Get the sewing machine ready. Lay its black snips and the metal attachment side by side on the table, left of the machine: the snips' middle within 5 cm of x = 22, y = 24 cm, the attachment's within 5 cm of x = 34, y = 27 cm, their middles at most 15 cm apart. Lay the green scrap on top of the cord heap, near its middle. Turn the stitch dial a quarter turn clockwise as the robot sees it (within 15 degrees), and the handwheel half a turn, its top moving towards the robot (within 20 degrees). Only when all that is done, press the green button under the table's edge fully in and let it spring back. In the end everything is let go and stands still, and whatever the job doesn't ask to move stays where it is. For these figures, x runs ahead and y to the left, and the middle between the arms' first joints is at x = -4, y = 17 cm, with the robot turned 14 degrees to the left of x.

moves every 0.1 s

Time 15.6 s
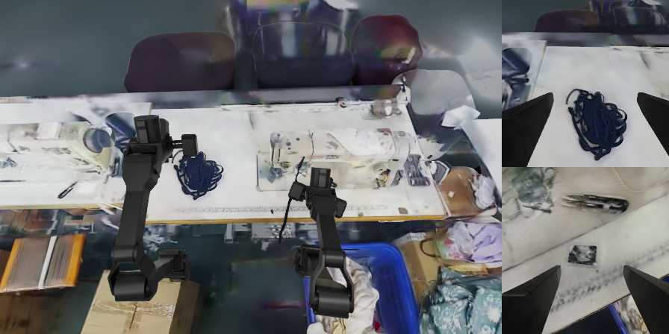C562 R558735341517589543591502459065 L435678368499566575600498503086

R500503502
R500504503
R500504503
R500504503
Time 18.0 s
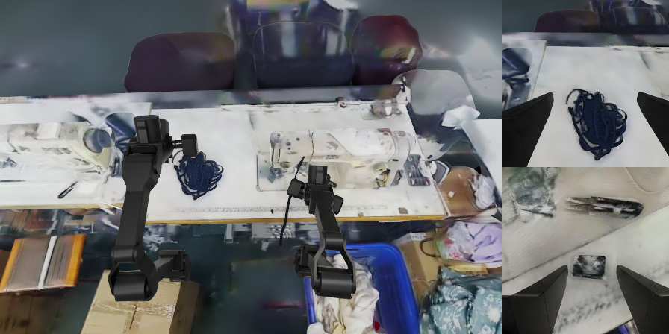C562 R557740346517589543591502459051 L435678368499566575600498503086

R500501500500500500460
R500500500500500500471
R500500500500500500493
hold
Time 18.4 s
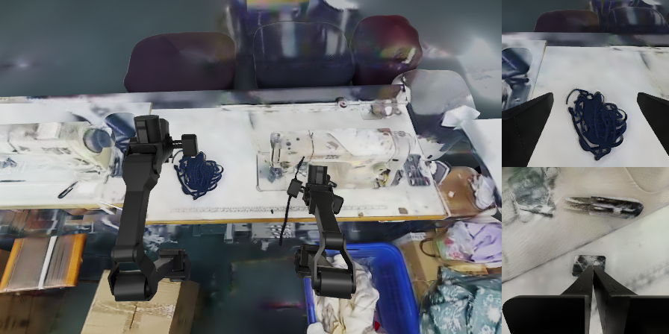C562 R557740346517589543591502459000 L435678368499566575600498503086

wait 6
R500500500500500500540
R500500500500500500540
R500500500500500500540
R500500500500500500535
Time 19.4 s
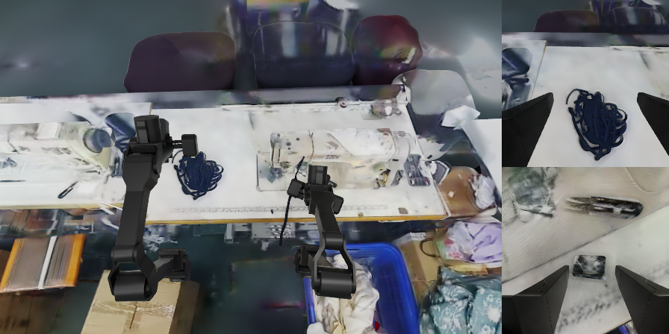C562 R557740346517589543591502459053 L435678368499566575600498503086

R500500500500500500517
R500500500500500500508
hold
hold
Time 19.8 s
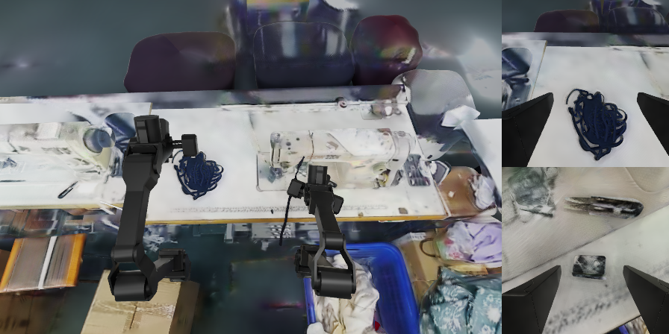C562 R557740346517589543591502459065 L435678368499566575600498503086

hold
hold
R500493493
R500486486
R500484485
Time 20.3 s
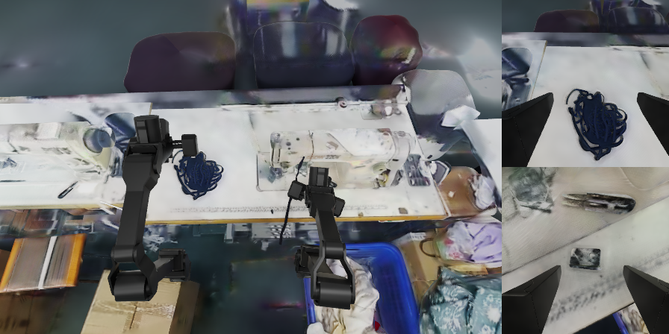C562 R557737342517589542591502459065 L435678368499566575600498503086

R500485489499500500500
R500491494
R500497498
hold
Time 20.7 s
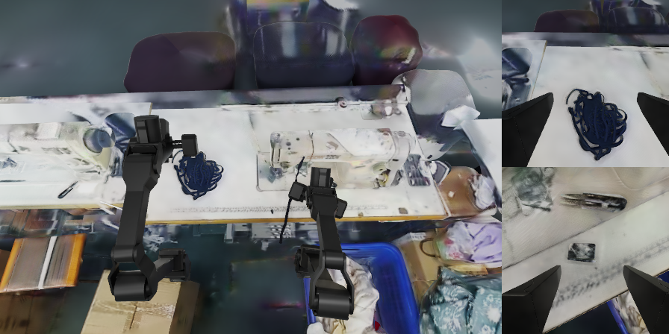C562 R558734340517589541591502458065 L435678368499566575600498503086

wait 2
R499501502
R500503503
R500503503
R500504503
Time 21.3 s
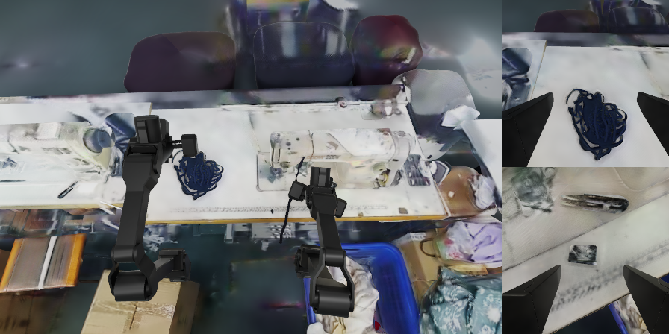C562 R558735341517589542591502459065 L435678368499566575600498503086

R500502502
R500502502
R499503503
R499504503
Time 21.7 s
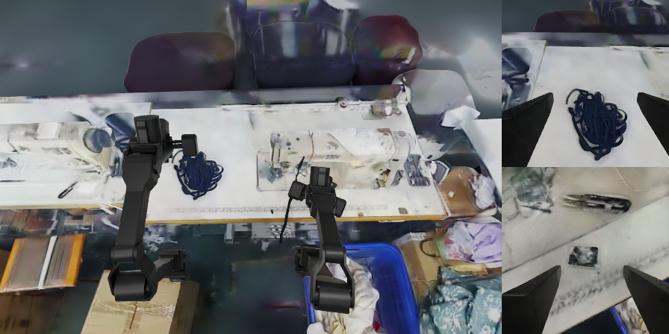C562 R557736342517589542591502459065 L435678368499566575600498503086

R500503503
R500502502
R500502502
R500503503
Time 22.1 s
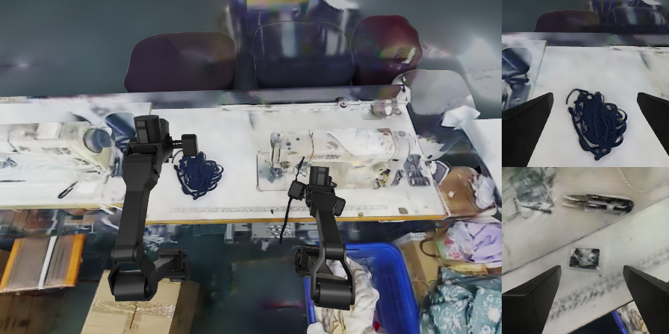C562 R557737343517589542591502459065 L435678368499566575600498503086

R500504503
R500503503
R500502501
R500503502
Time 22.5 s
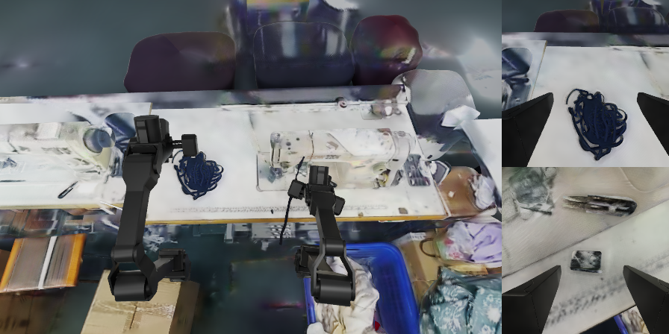C562 R557738344517589542591502459065 L435678368499566575600498503086

R500504502
R500504503
R500504502
R500503501
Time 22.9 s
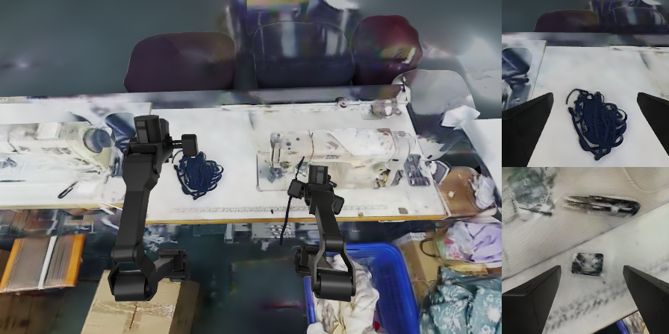C562 R557739345517589542591502459065 L435678368499566575600498503086

R500503501
R500504502
R500504502
R500500500
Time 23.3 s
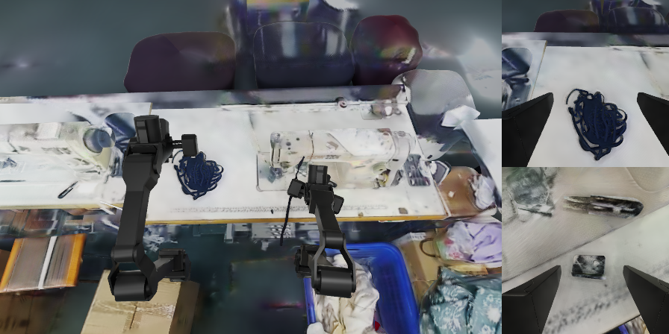C562 R557740346517589542591502459065 L435678368499566575600498503086

R500500500
hold
hold
R500500500500500500460
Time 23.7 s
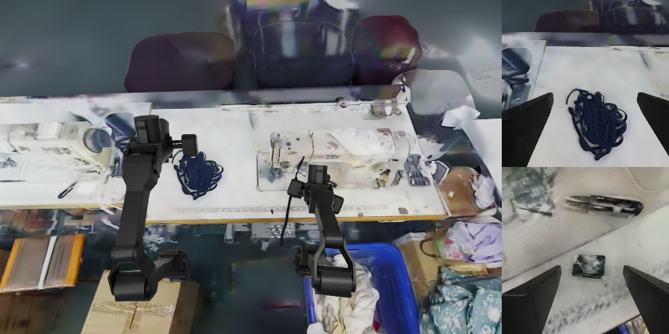C562 R557740346517589542591502459058 L435678368499566575600498503086

R500500500500500500460
R500501500500500500460
R500500500500500500471
R500500500500500500493
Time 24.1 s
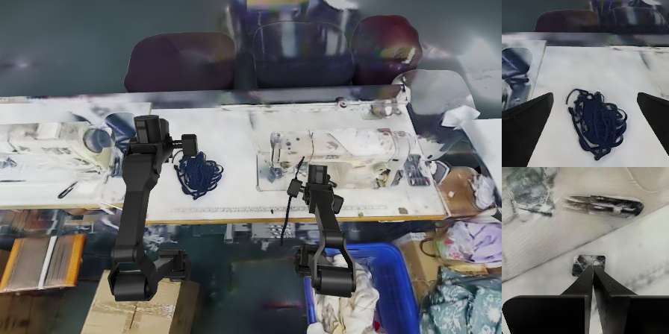C562 R557740346517589542591502459000 L435678368499566575600498503086

hold
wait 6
R500500500500500500540
R500500500500500500540
R500500500500500500540
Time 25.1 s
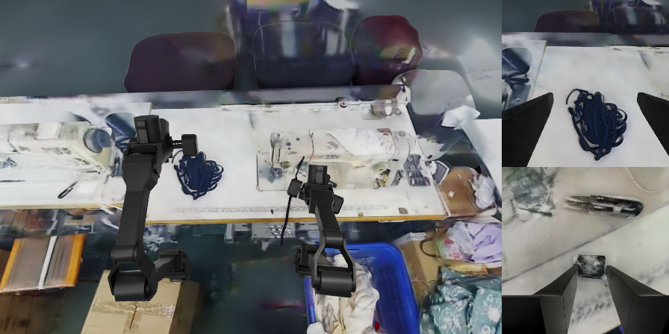C562 R557740346517589542591502459039 L435678368499566575600498503086

R500500500500500500536
R500500500500500500518
R500500500500500500508
hold
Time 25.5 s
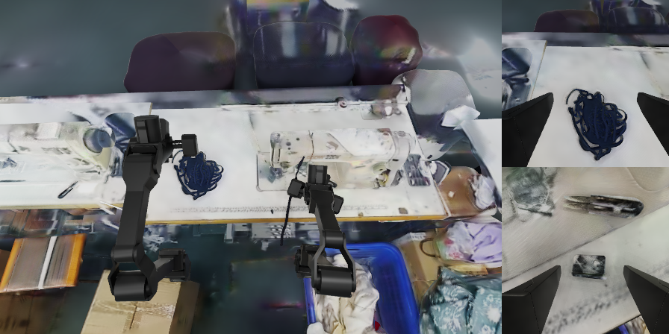C562 R557740346517589542591502459065 L435678368499566575600498503086

hold
hold
hold
R500492493
R500485486
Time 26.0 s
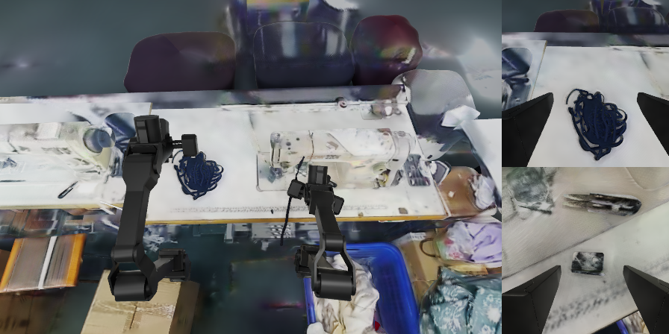C562 R557739345517589541591502459065 L435678368499566575600498503086

R501484485
R500485488
R500491493
R500496498
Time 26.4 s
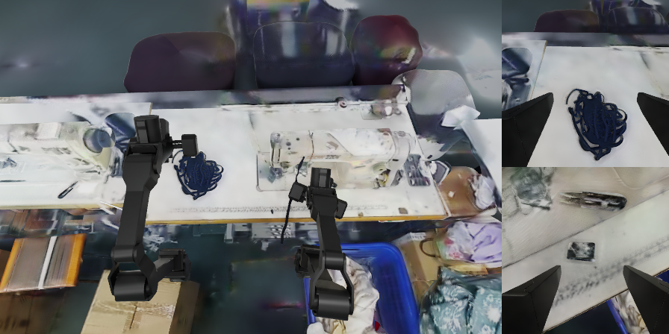C562 R558734340517590541591501459065 L435678368499566575600498503086

hold
hold
R500500502
R500502503
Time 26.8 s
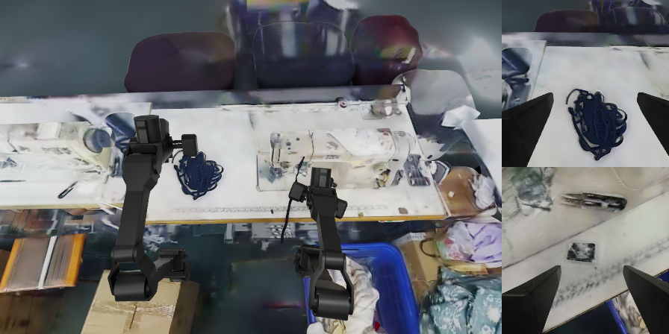C562 R558734340517589542591502459065 L435678368499566575600498503086

R500503504
R500504504
R500502502
R500502502
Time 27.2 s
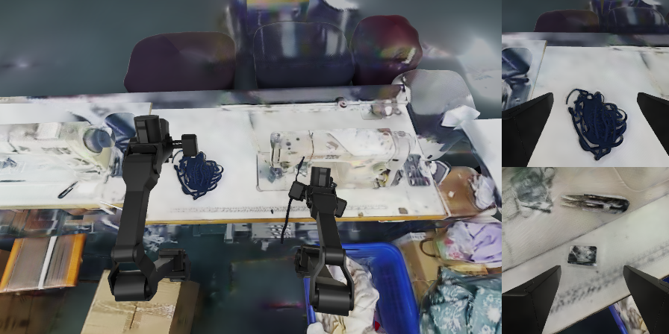C562 R558735341517589542591502459065 L435678368499566575600498503086

R500503503
R500504503
R500503503
R500502501
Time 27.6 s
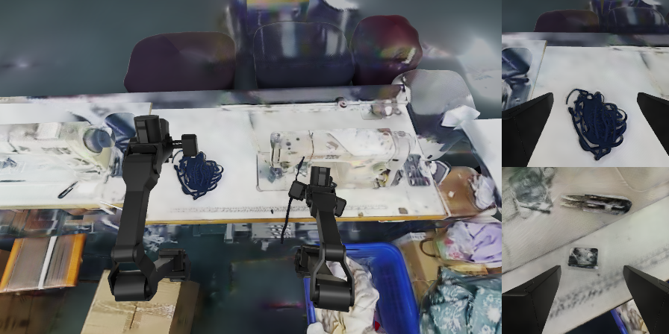C562 R558736342517589542591502459065 L435678368499566575600498503086

R500502502
R500503502
R500504503
R500504503
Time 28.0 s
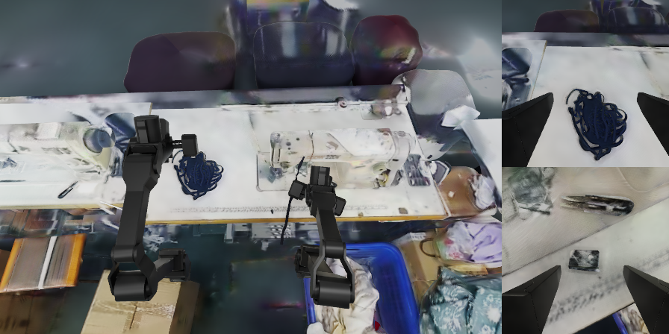C562 R558737343517589542591502459065 L435678368499566575600498503086

R500502501
R500502501
R500504502
R500504503
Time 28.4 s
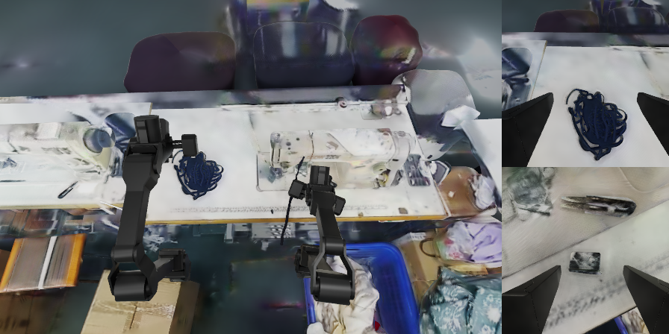C562 R558738344517589542591502459065 L435678368499566575600498503086

R500504503
R500504502
R500504502
R500505502
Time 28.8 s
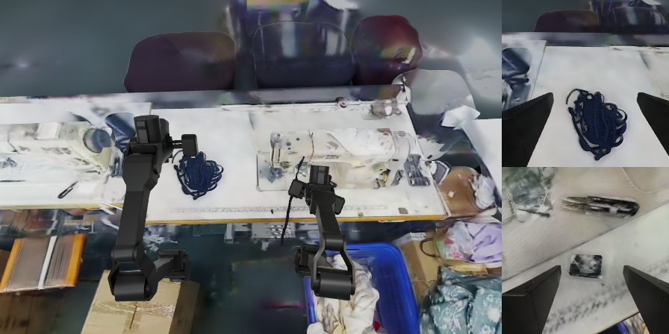C562 R558740345517589542591502459065 L435678368499566575600498503086

R500504502
R500504501
R500505501
R500505501
